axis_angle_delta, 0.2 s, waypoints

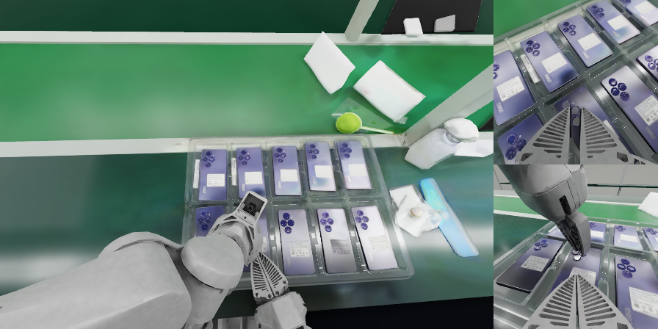R 477 -152 27, 82 25 -52, 29 -96 1, 0. L 559 -137 37, 34 -23 -91, -55 -83 0, 16. Camera 460 -100 611, 41 -6 -91, -6 -100 5

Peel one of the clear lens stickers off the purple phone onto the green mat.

right position: -0.1 -0.1 -0.2; rotation: -0.35 0.94 0.01 0.3
left position: -0.1 -0.1 -0.3; rotation: 0.40 0.50 -0.77 0.5
